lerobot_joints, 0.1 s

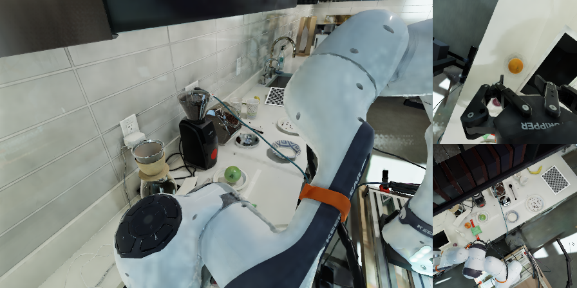R joints 17 39 34 -95 -27 126 123, 474 488 116, 0 0 -100, 88 47 0, 72. Camera 348 574 640, 39 -74 -55, -90 -44 -3
{"j1.pos": 16.9, "j2.pos": 39.2, "j3.pos": 34.5, "j4.pos": -95.1, "j5.pos": -26.7, "j6.pos": 125.9, "j7.pos": 123.1, "grip.pos": 82}

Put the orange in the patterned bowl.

{"j1.pos": 18.5, "j2.pos": 43.0, "j3.pos": 32.6, "j4.pos": -94.4, "j5.pos": -28.4, "j6.pos": 129.2, "j7.pos": 124.2, "grip.pos": 83}
